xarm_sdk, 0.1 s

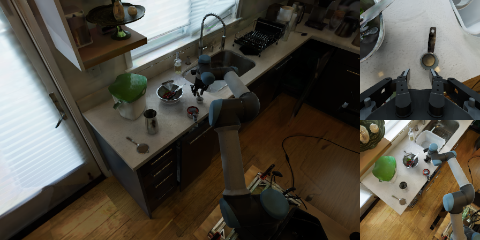R 778 -401 104, 10 1 -100, -45 -89 -5, 40. Camera 15 514 1079, 50 -48 -73, -69 -72 0
arm.set_servo_cartesian([778.0, -400.8, 104.2, -177.1, -4.9, -26.9])
arm.set_gripper_position(402)

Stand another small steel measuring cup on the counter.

arm.set_servo_cartesian([705.1, -313.1, 120.7, -175.3, 14.7, -19.6])
